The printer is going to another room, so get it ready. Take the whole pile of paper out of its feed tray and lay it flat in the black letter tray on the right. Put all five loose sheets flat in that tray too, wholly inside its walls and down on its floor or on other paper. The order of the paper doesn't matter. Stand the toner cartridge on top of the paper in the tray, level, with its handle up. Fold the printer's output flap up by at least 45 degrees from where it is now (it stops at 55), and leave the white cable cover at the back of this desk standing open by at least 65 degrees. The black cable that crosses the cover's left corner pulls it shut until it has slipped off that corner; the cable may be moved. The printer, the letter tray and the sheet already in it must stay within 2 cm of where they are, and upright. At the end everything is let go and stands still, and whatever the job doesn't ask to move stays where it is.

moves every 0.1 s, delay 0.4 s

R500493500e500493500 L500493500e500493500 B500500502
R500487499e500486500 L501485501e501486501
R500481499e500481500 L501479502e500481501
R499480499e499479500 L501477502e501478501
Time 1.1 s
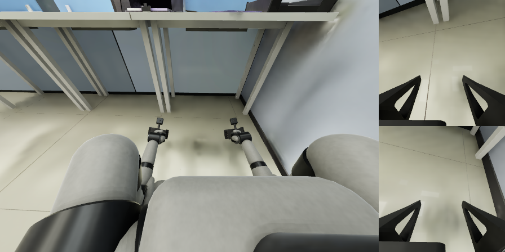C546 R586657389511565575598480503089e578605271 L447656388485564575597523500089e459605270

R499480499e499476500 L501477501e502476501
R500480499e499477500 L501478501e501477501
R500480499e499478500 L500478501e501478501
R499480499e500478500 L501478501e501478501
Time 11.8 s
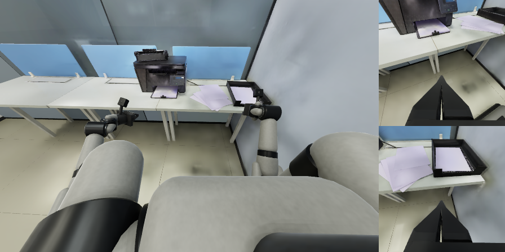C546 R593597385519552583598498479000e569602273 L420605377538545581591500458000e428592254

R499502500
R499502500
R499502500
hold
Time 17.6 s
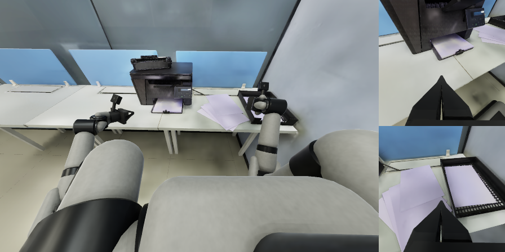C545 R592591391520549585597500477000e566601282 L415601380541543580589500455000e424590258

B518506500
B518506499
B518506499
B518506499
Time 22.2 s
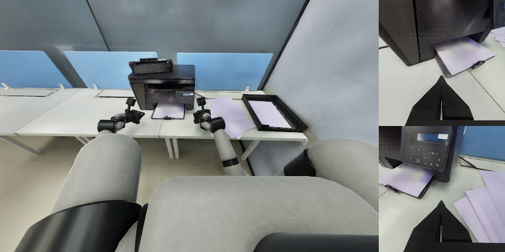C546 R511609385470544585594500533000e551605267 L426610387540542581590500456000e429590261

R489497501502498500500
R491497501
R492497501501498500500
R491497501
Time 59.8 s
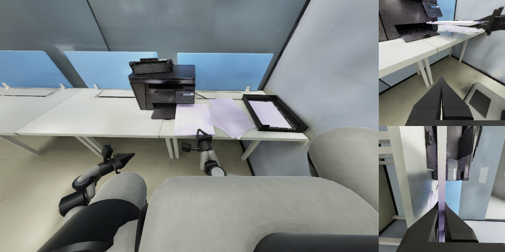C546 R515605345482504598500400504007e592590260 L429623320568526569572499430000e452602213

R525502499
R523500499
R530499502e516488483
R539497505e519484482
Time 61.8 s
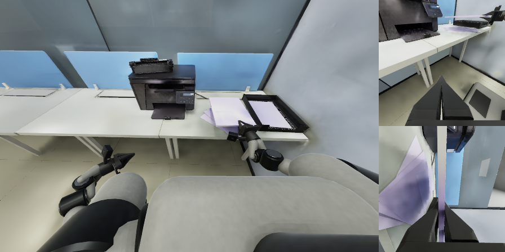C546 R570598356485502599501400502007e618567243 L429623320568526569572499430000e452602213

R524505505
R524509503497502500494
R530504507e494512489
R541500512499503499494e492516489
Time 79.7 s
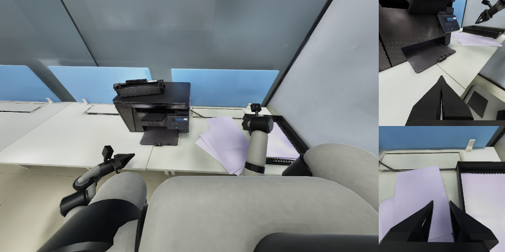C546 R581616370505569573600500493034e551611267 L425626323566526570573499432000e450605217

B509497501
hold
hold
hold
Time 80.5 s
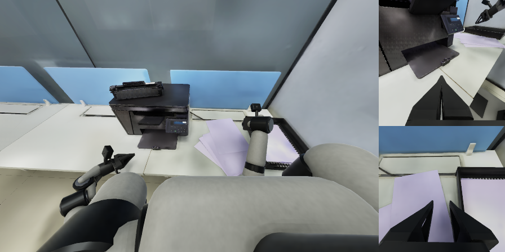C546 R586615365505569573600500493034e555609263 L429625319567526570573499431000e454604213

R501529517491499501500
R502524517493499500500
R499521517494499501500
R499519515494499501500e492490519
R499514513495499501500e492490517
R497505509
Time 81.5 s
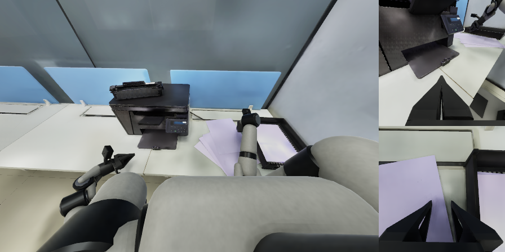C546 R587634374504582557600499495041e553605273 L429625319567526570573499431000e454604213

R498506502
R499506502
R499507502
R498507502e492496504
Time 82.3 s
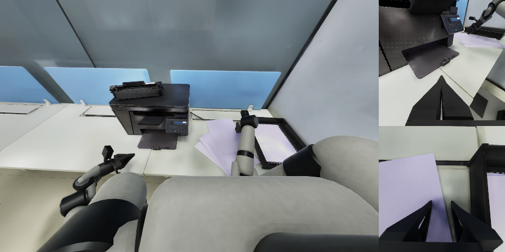C546 R587639377504581558600499495041e551604275 L429625319567526570573499431000e454604213

R499500500500500502493
R498499500500500502492
R499499500500500501492
R498499500
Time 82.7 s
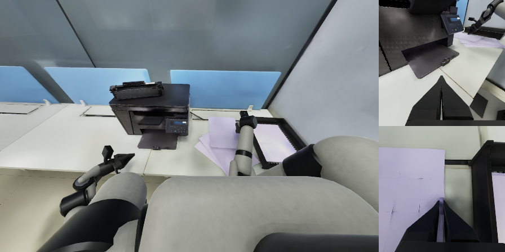C546 R587640377504582558600498495008e549604275 L429625319567526570573499431000e454604213

R498499501
hold
hold
hold
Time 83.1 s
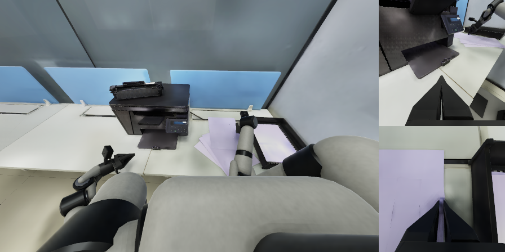C546 R587640377504582557600499495008e549604275 L429625319567526570573499431000e454604213

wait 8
R501482500
R503465500
R506452499
R507449499502499498492
R509455485502498495492
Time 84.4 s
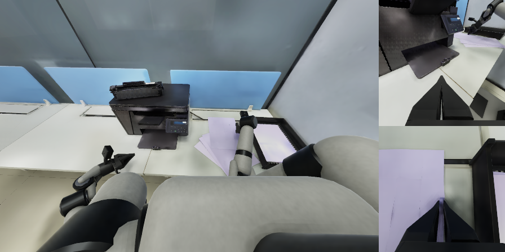C546 R586640377502582557600501495008e550603276 L429625319567526570573499431000e454604213

R512458472502498491492
R515463464502498489492e512507479
R513471462501498492492
R517480469500498492492
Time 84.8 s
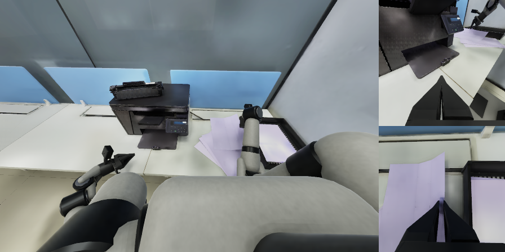C546 R587624375501582557600502495008e558603276 L429625319567526570573499431000e454604213

R522486476501500493492e486506486
R519492485501501494492
R525496491500502492493
R532499495499501491493e498501496
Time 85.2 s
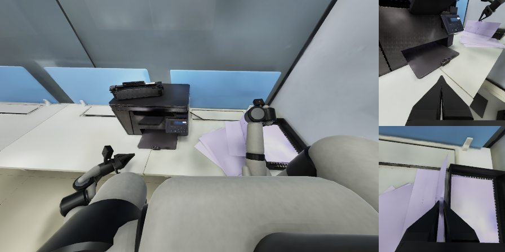C546 R594609362511579560599488499008e562606270 L429625319567526570573499431000e454604213

R537499493499502490493e495501497
R532501496500502492493
R533502497500502491493
R538502496500502490493
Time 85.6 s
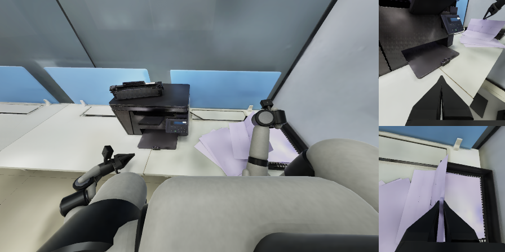C546 R603607357518578560598479497008e560608267 L429625319567526570573499431000e454604213

R537503497499501490493
R537503497499502490493
R536503498499502490493
R536505498500502491493
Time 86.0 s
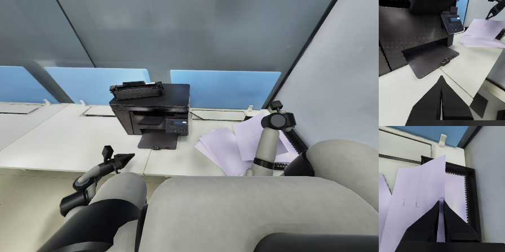C546 R618607356529575560594468494008e561608266 L429625319567526570573499431000e454604213

R535507499500501492493
R532507500500501493493
R530510501500501496493
R529514501
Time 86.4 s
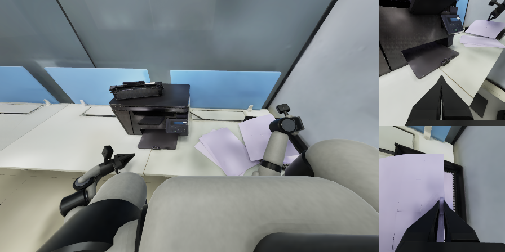C546 R633610355540571558590456492008e564608265 L429625319567526570573499431000e454604213

R529516501
R527517501
R524516501
R520513501
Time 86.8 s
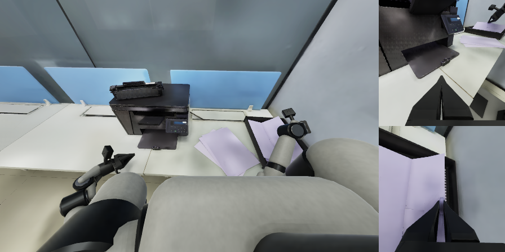C546 R646617354544569557587451491008e567607265 L429625319567526570573499431000e454604213

R513511501
R508508502
R505507502
R504501501
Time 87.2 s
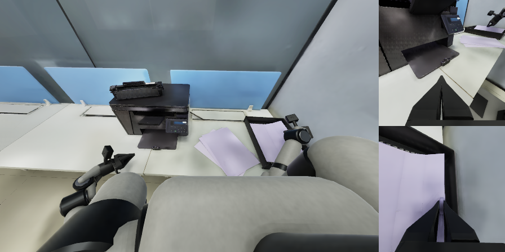C546 R655626354544570557587452491008e570605267 L429625319567526570573499431000e454604213

R504500501
R504501501e505499497
R504503500
R504503500
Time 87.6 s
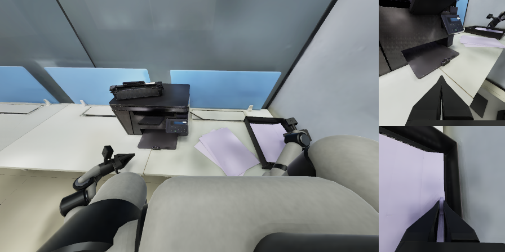C546 R658632354544570557587452491008e571605267 L429625319567526570573499431000e454604213

R502506499
R502505500
R502501501
hold
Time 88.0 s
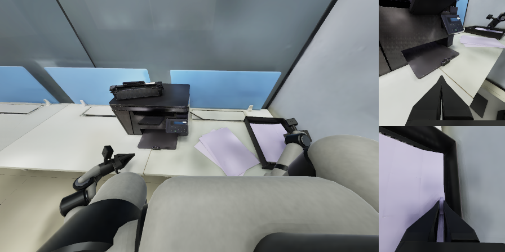C546 R659633354545569557587451491008e572605267 L429625319567526570573499431000e454604213

R502496501
R502496500
R501496500
R501497500
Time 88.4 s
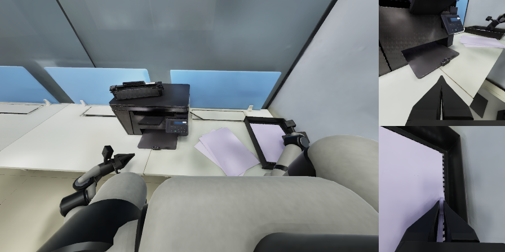C546 R659636354544569557587451491008e572605267 L429625319567526570573499431000e454604213

R500498500
R500498500
hold
hold
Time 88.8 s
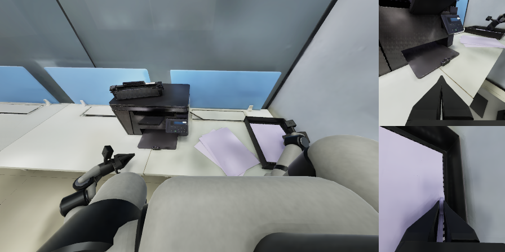C546 R660635354545569557587451491008e572605267 L429625319567526570573499431000e454604213

R500498500
R500498500
R500498500
R500498500
R500498500
R500498501
R500498500500500500514
R500498500500500500514
R500498500500500500512
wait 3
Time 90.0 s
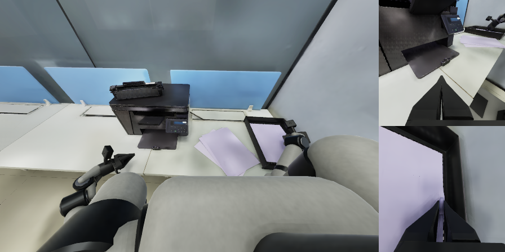C546 R660635354546569557586450491014e572605267 L429625319567526570573499431000e454604213

hold
R488479500
R476459500
R468452503
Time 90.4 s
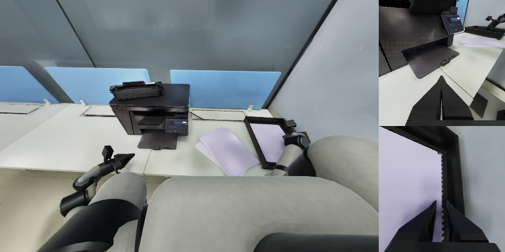C546 R660635354546568557586450491021e572605267 L429625319567526570573499431000e454604213

R466458503
R465479499500498505525
R463493501501496508525
R465501500500496508513
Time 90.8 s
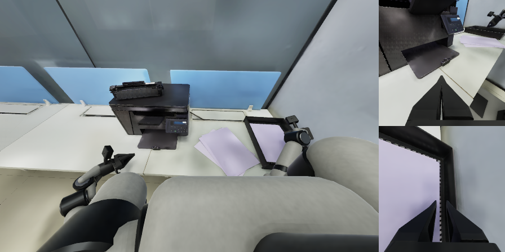C546 R655623354547568557585449491021e570606265 L429625319567526570573499431000e454604213

R465502501500495508500e497503491
R464502502500495509500e497502491
R462504502500495509500
R476502501500497506500
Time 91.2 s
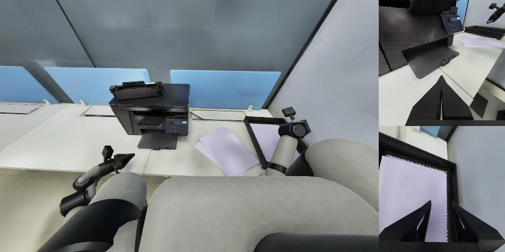C546 R641614355540569560589454494044e568607263 L429625319567526570573499431000e454604213

R476502500501497506500
R468503501501496508500
R460504503501494509500
R476503501500497506500
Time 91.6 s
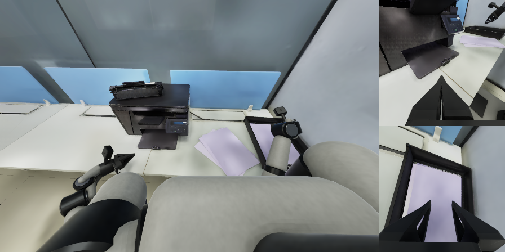C546 R627614356528573563593464500045e566609261 L429625319567526570573499431000e454604213

R476502500500497506500
R468502501500496508500
R460503503501495509500
R477502501501498506500
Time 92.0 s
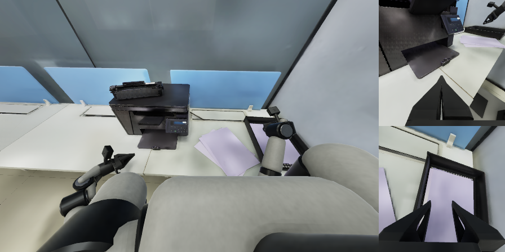C546 R615615357518574565596472505045e563610259 L429625319567526570573499431000e454604213

R476502500500497506500
R468502501500496508500
R462502503501495509500
R476501501501497506500
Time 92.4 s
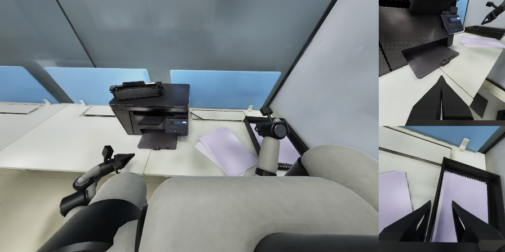C546 R603616358508574567598480510045e560611258 L429625319567526570573499431000e454604213

R480501500500498505500
R480501500500497506500
R480501501500497505500
R484500501500498504500
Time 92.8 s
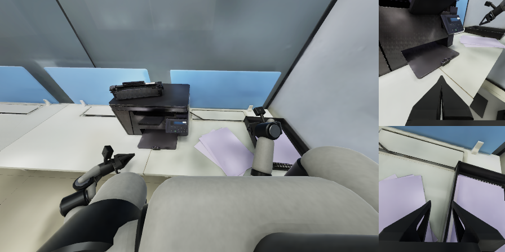C546 R592617359498574567598489515045e558611257 L429625319567526570573499431000e454604213

R485500501500498504500
R490500500501499503500
R489500500500499503500
R490500500500499503500
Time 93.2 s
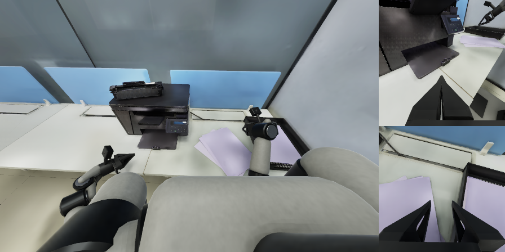C546 R585617359492573567598494519045e556611256 L429625319567526570573499431000e454604213

R491499501
R491499501500499502500
R493499500
R498499500
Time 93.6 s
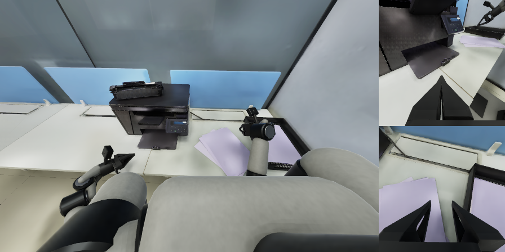C546 R581618359488573567598497520045e555611255 L429625319567526570573499431000e454604213

hold
hold
hold
hold
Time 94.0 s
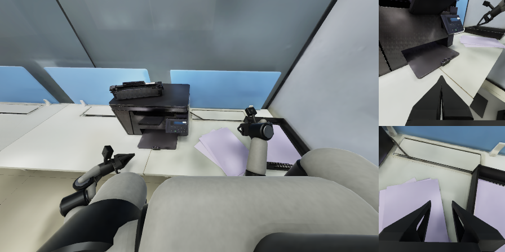C546 R579618359486572567598499522045e555611255 L429625319567526570573499431000e454604213

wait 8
R499510498498494499500
R499522495495488498500
R501531492492486497500
R502532491491487497500
R501518496495492498500e520498494
R503514497496493498500e521497494
R505516497496492497500
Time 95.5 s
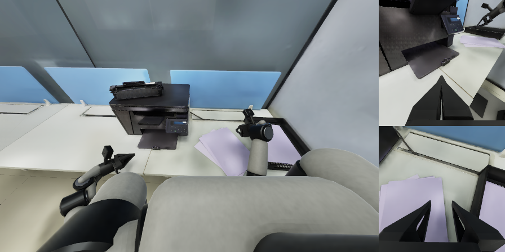C546 R577622359480575563595499532045e556612254 L429625319567526570573499431000e454604213

R505515497496492497500
R502511500498495498500
R503508502e509497498
R504507503e509497498
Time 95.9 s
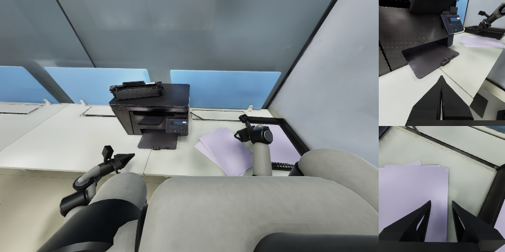C546 R576632356473580553590501544045e563612252 L429625319567526570573499431000e454604213

R505503502
R504503502
R504504503
R503506503
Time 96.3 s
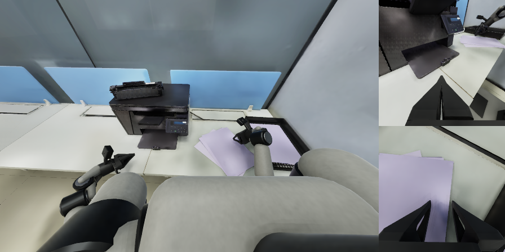C546 R576637356471582549586501550045e566611251 L429625319567526570573499431000e454604213

R504505503
R504502502501501500460
R504501501501501500460
R504501500500501499470e506498498
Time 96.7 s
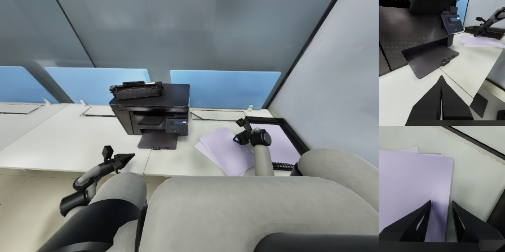C546 R576639356471583549587500550045e566611251 L429625319567526570573499431000e454604213

R504501499500501499490e506498498
R505501499500501499492
R504500500500501499492
R502500500500500499492
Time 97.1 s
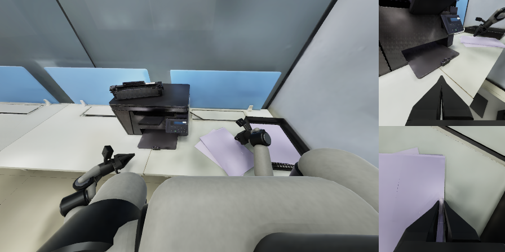C546 R576640357471582550587500550009e566611251 L429625319567526570573499431000e454604213

hold
hold
hold
hold
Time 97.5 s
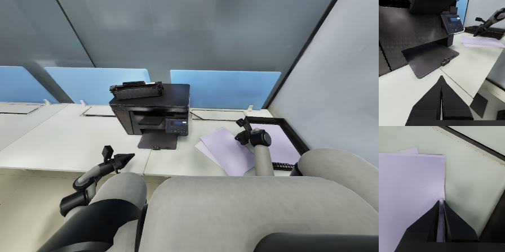C546 R577640357471582550587500549009e567611251 L429625319567526570573499431000e454604213

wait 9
R502482500
R503465500
R503454502
R502451505e535486512
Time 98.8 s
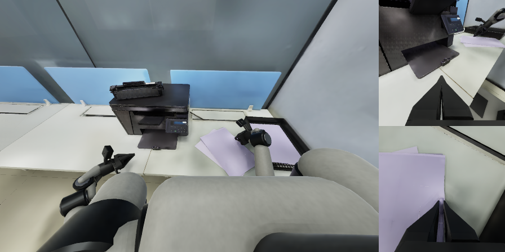C546 R577640357472582550587500550009e568611251 L429625319567526570573499431000e454604213

R503459505502506499492e530486512
R505464506503513496492
R504468507504515496492
R507469507505516496492
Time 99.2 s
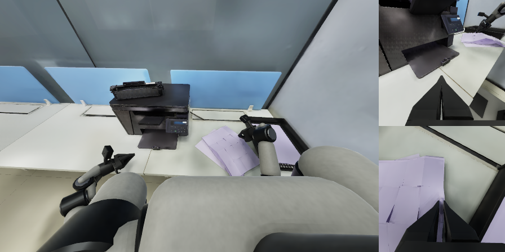C546 R580630357473583549588500548009e573609253 L429625319567526570573499431000e454604213

R509469507505516496492
R507469508505516496492
R506475508504516499492
R509477505503516499492e436499521 L500497500
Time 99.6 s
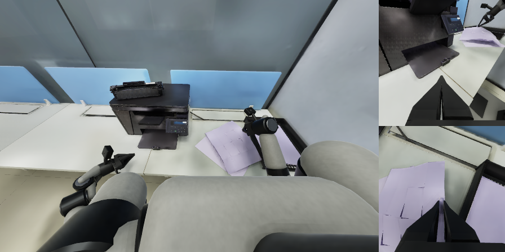C546 R583619358487583555595495530009e580605258 L429625319567526570573499431000e454603213

R518481505503510497492e453500515 L500496501
R526490503502506496492
R523495500501503495492
R522496500501501494492e490500501
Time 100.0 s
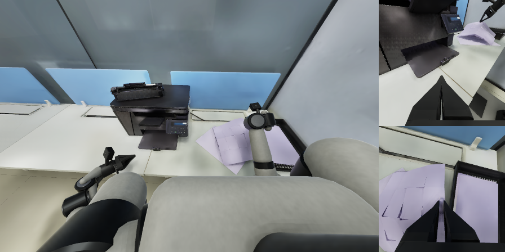C545 R590612362509580559599484506009e571606266 L429628321567526570573499431000e454604215

R529497501501501494492e486500502
R533500498501503495492
R531500499501501494492
R533500499500501493492
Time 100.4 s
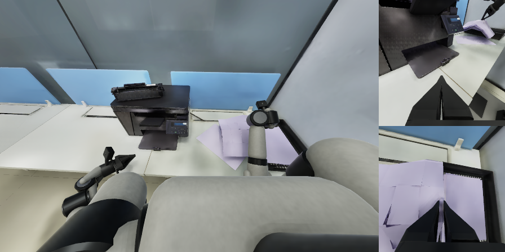C545 R600610362520578559597477497009e562607269 L429628321567526570573499431000e454604216

R535500498500502493492
R519498500501501496492
R520497501501501495492
R529498501500501493492
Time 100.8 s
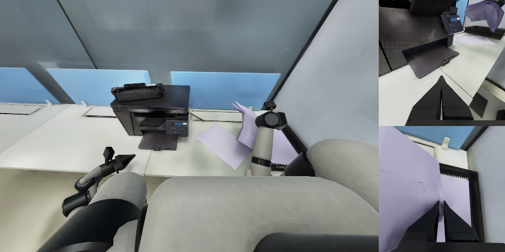C545 R614610362529575559594468494009e561608269 L429628321567526570573499431000e454604216

R538499498500502492492
R522494501501501495492
R519498502501501496492
R526502503501500495492
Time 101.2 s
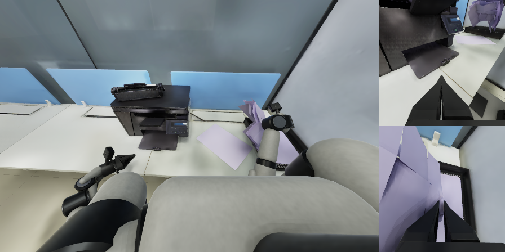C545 R624612361536573558592461493009e563607269 L429628321566526570573499431000e454604216

R532506499501501495492
R529510501
R526512504
R526514503
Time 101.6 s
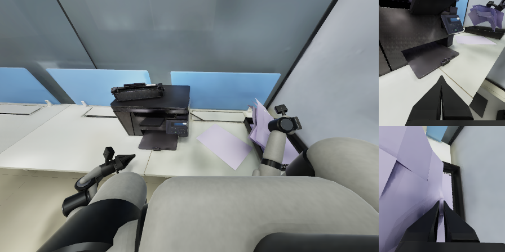C545 R636614361543570556588453491009e565607269 L429628321567526570573499431000e454604216

R525515503
R521515503
R517512504
R508502504
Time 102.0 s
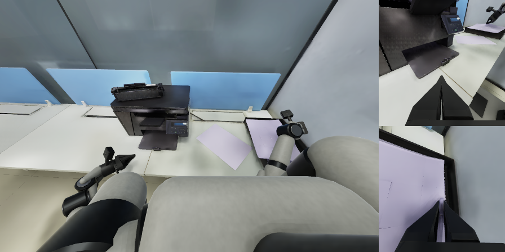C545 R649622360546569556586450490009e568606270 L429628321567526570573499431000e454604216

R504501504
R502504505
R502508503
R500503503
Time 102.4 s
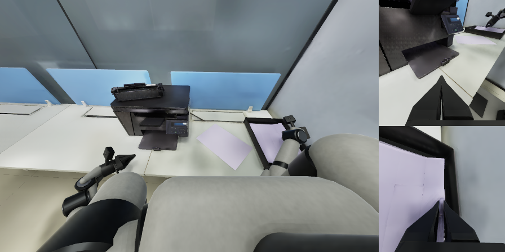C545 R657630359546569555586450491009e571604271 L429628321567526570573499431000e454604216

R500501504
R500501504
R501502503
R500501503
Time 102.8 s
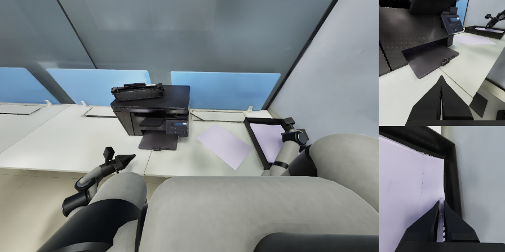C545 R659634359546569556586450491009e572604272 L429628321567526570573499431000e454604216

R500502503
R501502504
R500500504
R498498503
